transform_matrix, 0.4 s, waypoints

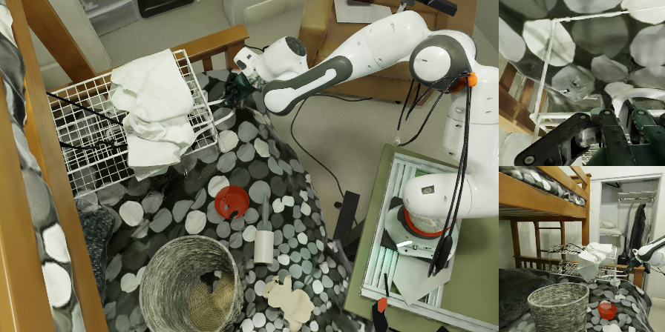R 691 -167 200, 57 24 -78, -53 84 -13, 12. Camera 375 421 1291, 13 -34 -93, -94 -35 0
matrix: -0.623 -0.530 0.575 0.691 -0.488 0.838 0.244 -0.167 -0.611 -0.128 -0.781 0.200; gripper: 0.012

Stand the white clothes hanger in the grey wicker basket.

matrix: -0.611 -0.535 0.584 0.692 -0.505 0.831 0.233 -0.171 -0.609 -0.153 -0.778 0.219; gripper: 0.000
